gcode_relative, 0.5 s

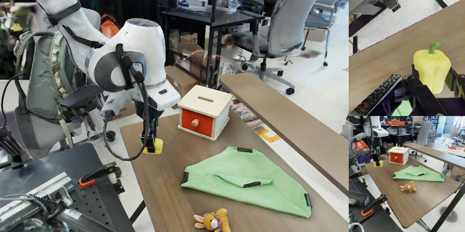R 467 145 85, 0 1 -100, 53 85 1, 40. Camera 265 -365 579, 39 71 -59, 88 -48 0

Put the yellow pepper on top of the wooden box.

G91 G1 X8.8 Y3.1 Z5.5 A0.0 B0.0 C0.0 S0.0
